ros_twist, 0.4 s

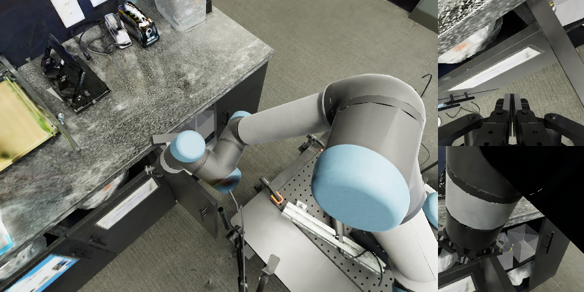R 599 426 379, 35 26 -90, -32 -87 -38, 1. Camera 225 490 1231, 34 -29 -89, -64 -77 0

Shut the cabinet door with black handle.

twist: {linear: {x: -0.010, y: -0.016, z: -0.086}, angular: {x: -0.47, y: 0.21, z: -0.85}}
gripper: {position: 0.000}
